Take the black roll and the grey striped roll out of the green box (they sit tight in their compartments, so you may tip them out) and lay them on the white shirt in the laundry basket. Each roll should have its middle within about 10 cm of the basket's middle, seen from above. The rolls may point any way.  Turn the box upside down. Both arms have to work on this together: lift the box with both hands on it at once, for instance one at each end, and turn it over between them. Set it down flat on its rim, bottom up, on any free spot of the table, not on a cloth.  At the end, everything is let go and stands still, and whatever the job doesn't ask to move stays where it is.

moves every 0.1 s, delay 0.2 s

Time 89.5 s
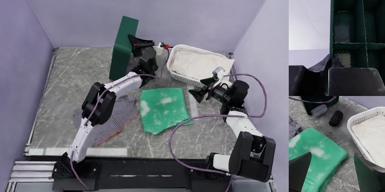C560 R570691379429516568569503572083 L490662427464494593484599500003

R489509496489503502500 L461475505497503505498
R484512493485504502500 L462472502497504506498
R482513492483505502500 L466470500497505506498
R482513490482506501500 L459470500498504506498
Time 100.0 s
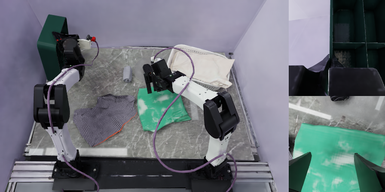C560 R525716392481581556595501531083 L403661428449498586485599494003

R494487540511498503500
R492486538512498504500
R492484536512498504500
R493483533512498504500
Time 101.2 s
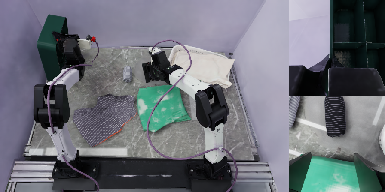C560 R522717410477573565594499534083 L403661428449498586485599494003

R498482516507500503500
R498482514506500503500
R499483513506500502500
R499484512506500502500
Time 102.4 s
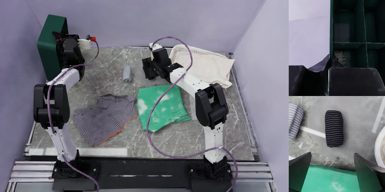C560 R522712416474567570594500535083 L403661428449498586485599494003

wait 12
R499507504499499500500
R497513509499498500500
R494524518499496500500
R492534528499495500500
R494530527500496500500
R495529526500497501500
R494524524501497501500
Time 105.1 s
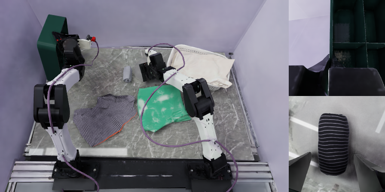C560 R518735426470570565591501540083 L403661428449498586485599494003

R500500510502500501460
R500501509502500501460
R501503508501500500460
R502504506501501500481
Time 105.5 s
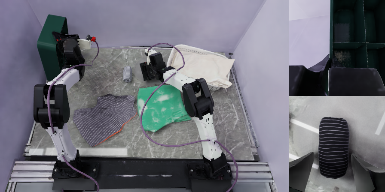C560 R517734427470568566591501541059 L403661428449498586485599494003

R501504503500500500485
R502504501500500500491
R501504499499500499491
R501504499499500499491
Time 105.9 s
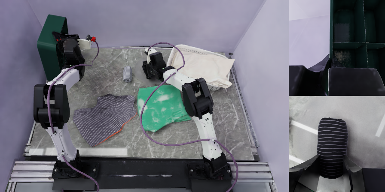C560 R517734429469567567591502541037 L403661428449498586485599494003

R501503498
R501503498
R501503498
R501503498
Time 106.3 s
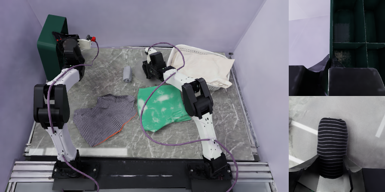C560 R517735429468567567591502541037 L403661428449498586485599494003

R501503498
R501503498
R501495496
R501486494
R501466490
R501446486
R501426482
R499429486
R496411490506501503490
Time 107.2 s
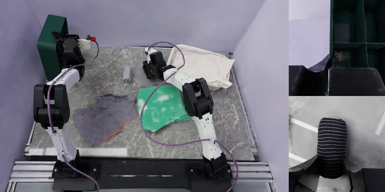C560 R518734427470571564591501541037 L403661428449498586485599494003

R495423496508501504490
R495430494507501504490
R493436493506500504490
R493446494506500504490
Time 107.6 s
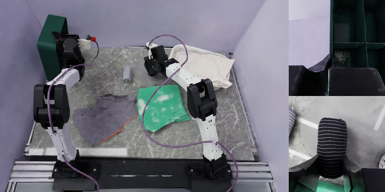C560 R519722425472572563591500541037 L403661428449498586485599494003

R492450495506500504490
R492453497507500505490
R492454498508500505490
R491453500509500505490
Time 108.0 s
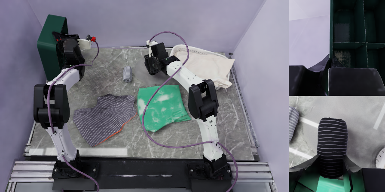C560 R520718424472574562591500541037 L403661428449498586485599494003

R491453500509501505490
R492455500508501505490
R494463501507501505490
R498477502504501504490
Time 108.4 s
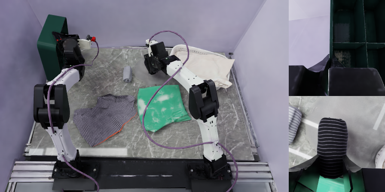C560 R519714423472572563591500541037 L403661428449498586485599494003

R501493503
R501504503
R500509502
R500509501
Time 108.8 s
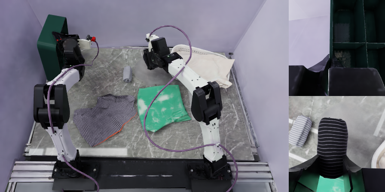C560 R517705423469567567591501541037 L403661428449498586485599494003

R500509501
R500508501
R499509501
R499508501
R499508501
R499508501
R499507501
R500505500
hold
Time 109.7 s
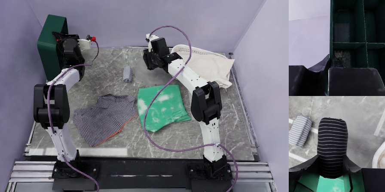C560 R517706423469568567591502540037 L403661428449498586485599494003

hold
R500498500
hold
R506497500
R512495501
R526492502
R541488503
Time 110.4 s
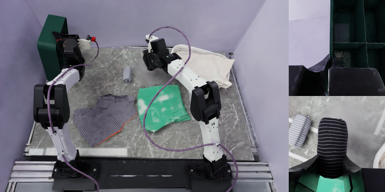C560 R517707423469568567591502541037 L403661428449498586485599494003

R542487502
R545479500
R543471498504498499490
R542469495503497499490
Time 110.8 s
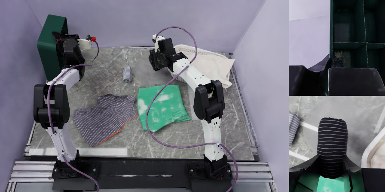C560 R525709425470570565592503539037 L403661428449498586485599494003

R545471496503498499490
R548475497
R549481494501500499490
R549486493500502499490
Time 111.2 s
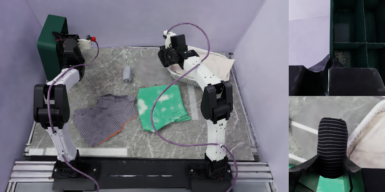C560 R540703428471568568593502537037 L403661428449498586485599494003

R548488493500503499490
R546488493500504499490
R548489493500506499490
R548489493500507499490
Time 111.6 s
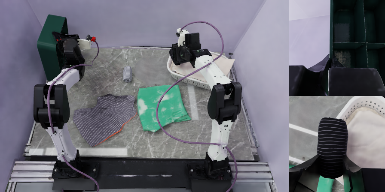C560 R555702429475567569595502532037 L403661428449498586485599494003

R548489492500507499490
R548489493500508499490
R548489493500508499490
R548489493500508499490
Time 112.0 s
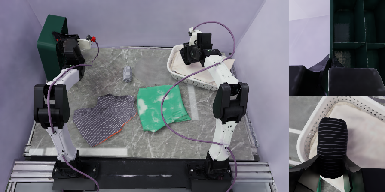C560 R568701430480568571597502525037 L403661428449498586485599494003

R548489493500508499490
R549489493500508499490
R548489494500508499490
R547491495500509499490
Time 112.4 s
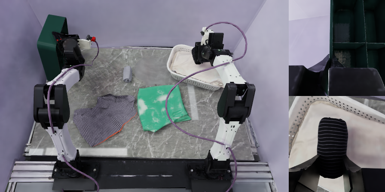C560 R585701431489568573599502513037 L403661428449498586485599494003

R547493496500509499490
R535494497500506499490
R527502497500505499490
R519512497499503499490
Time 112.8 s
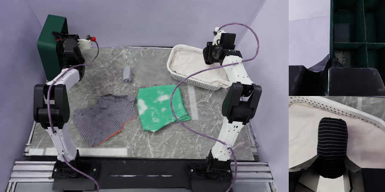C560 R599701430496567574600502503037 L403661428449498586485599494003

R511523498
R508533497
R505539495497501499490
R504538495497500499490
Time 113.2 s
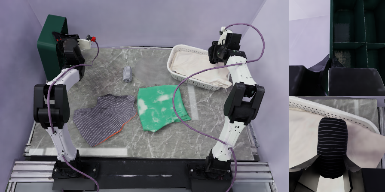C560 R604700430499565576600502500037 L403661428449498586485599494003

R505529497
R504521498
R505515498
R505513496
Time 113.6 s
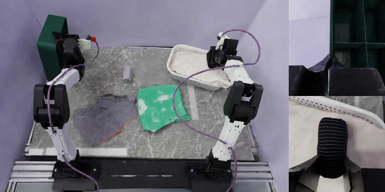C560 R604708430499567575600502499036 L403661428449498586485599494003

R504514494497500499532
R504515493496500499532
R504516493496500499526
R504515492496500500500
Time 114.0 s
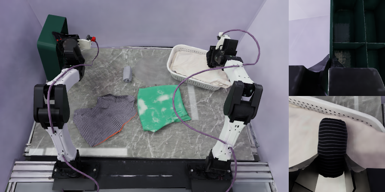C560 R605708431499565576600502499053 L403661428449498586485599494003

R503512494497500500500
R502507497
R500503499
hold
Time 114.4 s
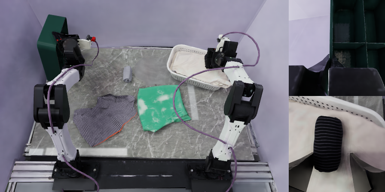C560 R606711429500567574600501499067 L403661428449498586485599494003

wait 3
R498493498
R498487497
R498469493
R497452488
R487440486
R477427486503500499500
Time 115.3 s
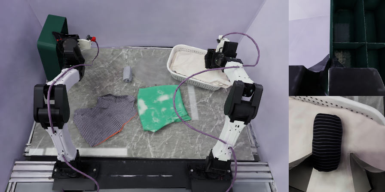C560 R606712428500569573600501499067 L403661428449498586485599494003

R478434489505500499505
R467447490505500500505
R460464491504501501500
R455476490502503501500
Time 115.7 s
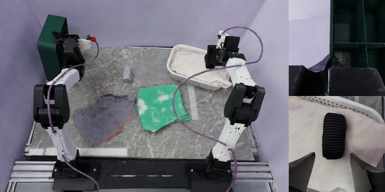C560 R603703426499570572600501500068 L403661428449498586485599494003

R451481489501503501500
R451483488501504501500
R454482488502504501500
R469480489503505501500
